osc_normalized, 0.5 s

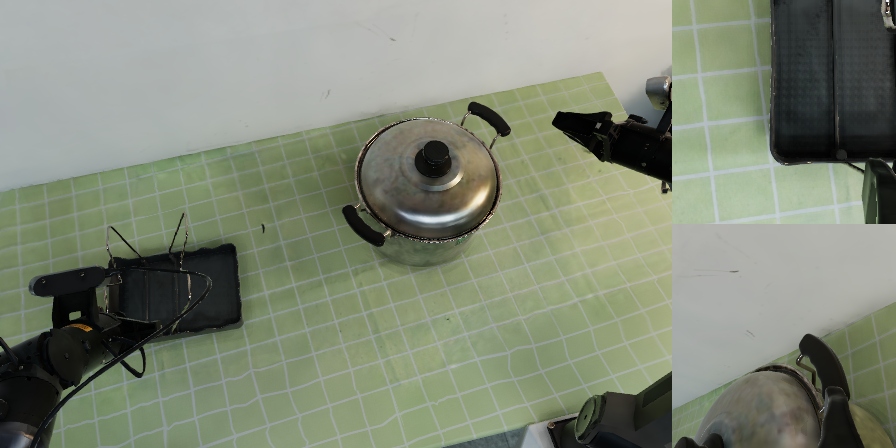R 412 -397 192, 80 49 -34, 8 -65 -75, 41. L 287 282 122, 42 -9 -90, -8 -99 6, 3. Camera 22 52 831, 44 -11 -89, -24 -97 0

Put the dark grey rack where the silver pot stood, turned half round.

[0.000, 0.000, 0.000, 0.000, 0.000, 0.000, 0.17, 0.035, 0.082, -0.027, 0.004, 0.004, 0.237, 1.00]
